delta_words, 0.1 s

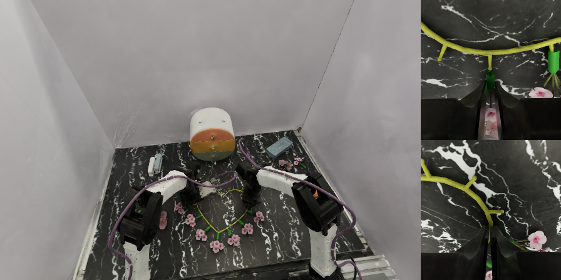R 153 875 426, 5 99 13, 92 0 -40, 5. L -126 869 427, 15 99 5, 30 0 -95, 9. Camera 892, -2 72 70, 100 3 0

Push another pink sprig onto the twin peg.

R right 0 close 5 L right 4 up 2 away 3 tipaway 1 tipright 1 close 9
